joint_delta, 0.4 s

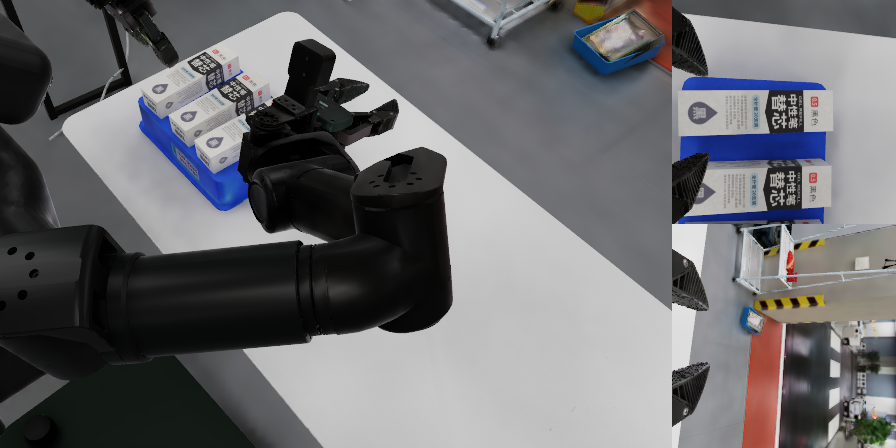R joints -107 -42 130 -128 -97 -27 -71, 556 -88 317, 95 9 -31, 9 -100 0, 48. L joints -53 67 -44 -94 140 70 69, 449 352 181, 26 -1 -97, -2 -100 0, 70. Camera -43 -610 1064, 42 43 -80, 72 -69 1

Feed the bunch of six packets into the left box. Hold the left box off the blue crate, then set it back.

done
